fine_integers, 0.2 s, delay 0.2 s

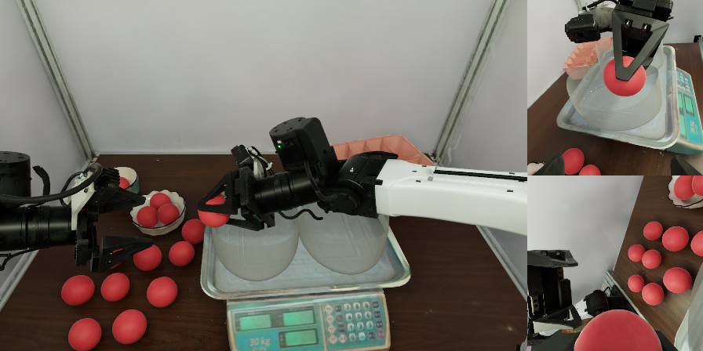R 231 93 258, 8 91 -41, 31 -41 -86, 49. L 197 202 269, 38 -86 -33, -92 -34 -19, 79. Camera -162 14 657, 77 -1 -64, -1 -100 0
23120,9322,25782,-19836,-2614,-2839,4902,19746,20200,26860,17157,-13850,13935,7945

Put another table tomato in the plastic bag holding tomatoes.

25406,6687,25537,-18965,-10912,-4991,4692,14454,28743,13375,20970,-15794,8094,8022
